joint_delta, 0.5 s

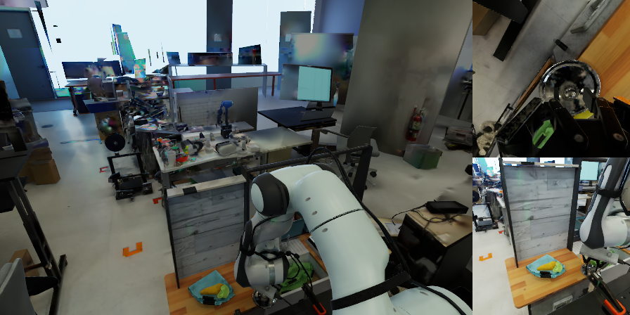R joints 2 59 -2 -118 17 180 35, 499 -29 18, 2 -3 -100, 77 64 0, 39. Camera -129 317 997, 85 -30 -43, -33 -94 0

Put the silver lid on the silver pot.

R501500500500504501493461
